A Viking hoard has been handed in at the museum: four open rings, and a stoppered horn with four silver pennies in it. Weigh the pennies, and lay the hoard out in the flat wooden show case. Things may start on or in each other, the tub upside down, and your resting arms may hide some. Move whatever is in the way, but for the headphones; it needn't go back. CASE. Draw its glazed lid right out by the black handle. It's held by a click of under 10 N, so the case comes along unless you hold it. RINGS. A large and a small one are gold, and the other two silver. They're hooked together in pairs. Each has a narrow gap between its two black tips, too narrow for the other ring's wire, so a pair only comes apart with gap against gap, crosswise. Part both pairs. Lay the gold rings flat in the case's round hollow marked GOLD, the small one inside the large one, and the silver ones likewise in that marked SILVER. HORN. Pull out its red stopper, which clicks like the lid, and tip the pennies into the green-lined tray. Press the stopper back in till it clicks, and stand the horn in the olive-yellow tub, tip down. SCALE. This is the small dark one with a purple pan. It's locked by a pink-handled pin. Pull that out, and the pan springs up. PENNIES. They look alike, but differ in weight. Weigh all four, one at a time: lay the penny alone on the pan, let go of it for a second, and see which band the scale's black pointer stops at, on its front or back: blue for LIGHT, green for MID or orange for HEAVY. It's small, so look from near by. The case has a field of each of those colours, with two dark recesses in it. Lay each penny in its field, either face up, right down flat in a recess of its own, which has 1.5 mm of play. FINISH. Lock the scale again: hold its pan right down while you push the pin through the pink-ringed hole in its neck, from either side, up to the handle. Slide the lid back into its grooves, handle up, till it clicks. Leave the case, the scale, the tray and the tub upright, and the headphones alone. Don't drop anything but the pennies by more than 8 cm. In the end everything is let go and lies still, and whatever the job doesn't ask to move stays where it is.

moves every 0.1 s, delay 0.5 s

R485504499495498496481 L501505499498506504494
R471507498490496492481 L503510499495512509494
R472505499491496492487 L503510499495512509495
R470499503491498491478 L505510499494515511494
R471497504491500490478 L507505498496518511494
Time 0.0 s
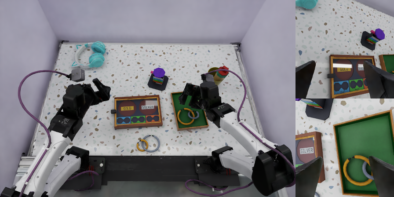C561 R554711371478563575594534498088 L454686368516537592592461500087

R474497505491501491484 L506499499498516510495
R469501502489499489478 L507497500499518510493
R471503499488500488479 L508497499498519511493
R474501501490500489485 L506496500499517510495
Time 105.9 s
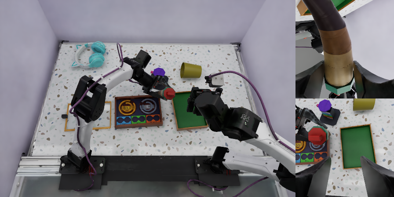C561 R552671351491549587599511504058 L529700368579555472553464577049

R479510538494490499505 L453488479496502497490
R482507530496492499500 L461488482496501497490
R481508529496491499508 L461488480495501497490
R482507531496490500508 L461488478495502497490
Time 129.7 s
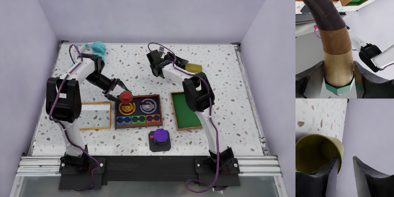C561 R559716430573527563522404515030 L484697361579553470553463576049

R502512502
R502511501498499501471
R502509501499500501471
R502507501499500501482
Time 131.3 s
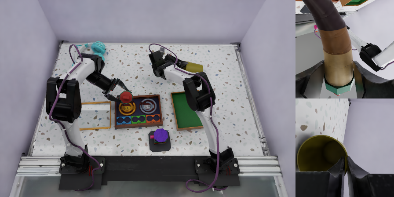C561 R560718431571528565522404517006 L484697361579553470553463576049

R496475499503500500495
R496476500504500500495
R496481500503500500495
R498490500
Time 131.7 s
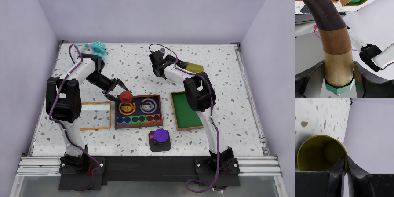C561 R560718430571530564522405520006 L484697361579553470553463576049

hold
R501504498
R501504498
R500504498
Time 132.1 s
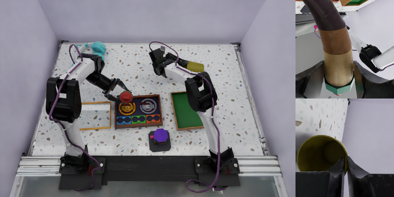C561 R560713430570529565523404518006 L484697361579553470553463576049

R501504498
R500504499
R500505499
R500505499
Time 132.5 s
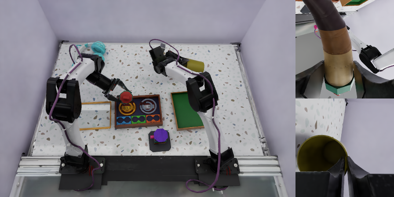C561 R560711430570529565524404516006 L484697361579553470553463576049

R500505499
R499505500
R511499496500501508495
R523493493501501516495
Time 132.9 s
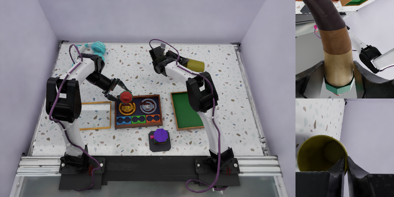C561 R560710430571528565524404516006 L484697361579553470553463576049

R532487490501501524495
R536477490503501531495
R538472492505502535495
R535478491505501536495
R529491489503499535495
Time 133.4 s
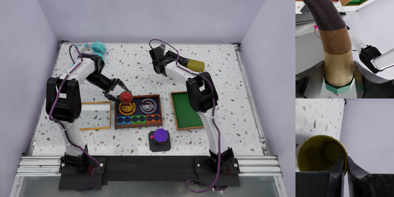C561 R561711430571529564524404516006 L484697361579553470553463576049

R525501489501498535495
R523506490501497536495
R521506491502497536495
R521505491503497537495
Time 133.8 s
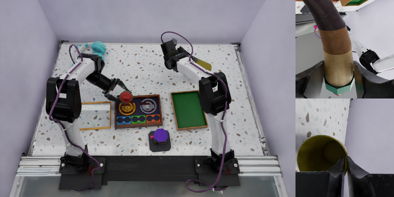C561 R572703426565542564545412513006 L484697361579553470553463576049

R519503492504497537495
R516503492505497537495
R515503492505496537495
R512504493506496538495
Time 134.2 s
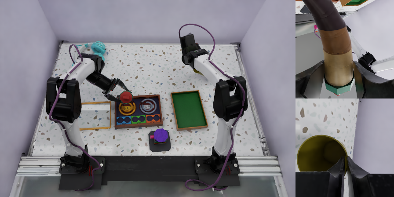C561 R581701423554555563565425510006 L484697361579553470553463576049

R511503495507496538495
R509505497507495536495
R505506499508495533495
R499504502509495528495
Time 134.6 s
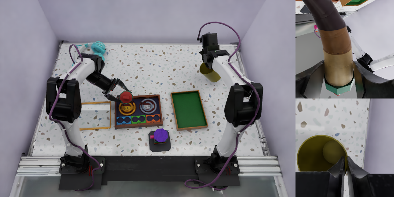C561 R594703418536569563586449507006 L484697361579553470553463576049

R495502504509495524495
R493497507510495520495
R493494509510495517495
R495494508510496515495
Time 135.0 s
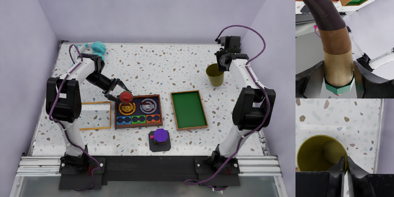C561 R604707413518577562597474504006 L484697361579553470553463576049

R495495508509496514495
R496496507508496514495
R496495507508497514495
R496497507508497513495
